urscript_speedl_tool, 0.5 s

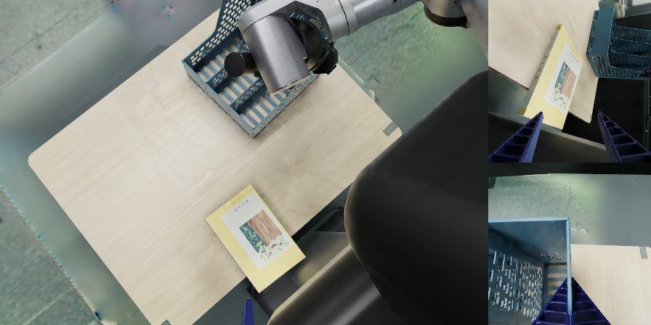R 162 743 372, 46 77 45, 70 0 -71, 3. L 5 869 -166, -1 41 91, 10 -91 41, 66. Camera 978, 0 99 17, 100 0 0

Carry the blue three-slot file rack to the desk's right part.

speedl(in_tool([-0.005, 0.001, -0.002, 0.00, -0.01, 0.00]), a=5) # right
rq_move(255) # right
speedl(in_tool([-0.079, -0.128, 0.043, -0.01, 0.00, -0.17]), a=5) # left
rq_move(91) # left
